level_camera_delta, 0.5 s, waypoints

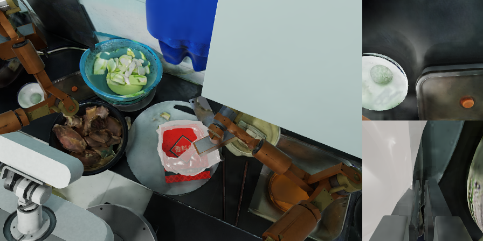R 138 1035 229, 14 99 7, 90 -16 41, 2. L -550 921 538, 0 100 1, 93 -1 36, 84. Camera 1074, 0 95 30, 100 0 0

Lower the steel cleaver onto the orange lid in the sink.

R499503500500500500528 L500500500500500500500
